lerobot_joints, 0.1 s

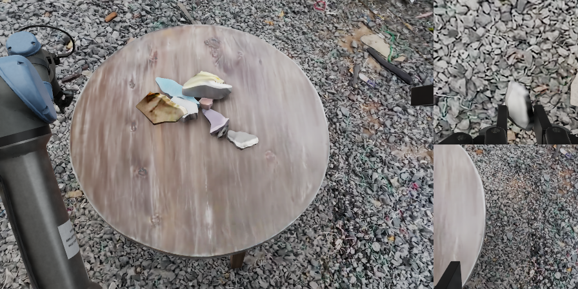R joints -71 -54 -112 -77 82 16, 374 -383 855, 48 1 -88, 0 -100 -1, 88. L joints -71 -148 -84 -38 90 9, 707 423 260, 0 -1 -100, 14 -99 1, 22. Camera 15 18 1409, 45 -6 -89, -3 -100 6
{"right_j1.pos": -71.3, "right_j2.pos": -53.9, "right_j3.pos": -112.2, "right_j4.pos": -76.6, "right_j5.pos": 81.7, "right_j6.pos": 16.0, "right_grip.pos": 100, "left_j1.pos": -71.5, "left_j2.pos": -147.6, "left_j3.pos": -84.2, "left_j4.pos": -38.0, "left_j5.pos": 90.0, "left_j6.pos": 9.5, "left_grip.pos": 26}

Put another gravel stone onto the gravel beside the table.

{"right_j1.pos": -71.3, "right_j2.pos": -53.9, "right_j3.pos": -112.2, "right_j4.pos": -76.6, "right_j5.pos": 81.7, "right_j6.pos": 16.0, "right_grip.pos": 100, "left_j1.pos": -68.8, "left_j2.pos": -158.7, "left_j3.pos": -85.7, "left_j4.pos": -25.6, "left_j5.pos": 90.0, "left_j6.pos": 12.2, "left_grip.pos": 0}
